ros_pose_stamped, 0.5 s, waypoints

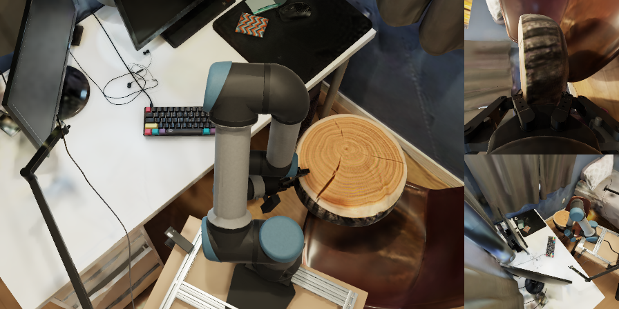R 22 -283 -7, -69 -65 -32, 24 21 -95, 68. Camera -20 354 1603, 16 -35 -92, -91 -41 0
pose: {position: {x: 0.0224, y: -0.2827, z: -0.0066}, orientation: {x: -0.327, y: -0.744, z: 0.537, w: 0.228}}
gripper: {position: 0.0685}

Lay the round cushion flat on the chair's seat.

pose: {position: {x: -0.0802, y: -0.2488, z: -0.1466}, orientation: {x: -0.475, y: -0.664, z: 0.470, w: 0.335}}
gripper: {position: 0.0311}
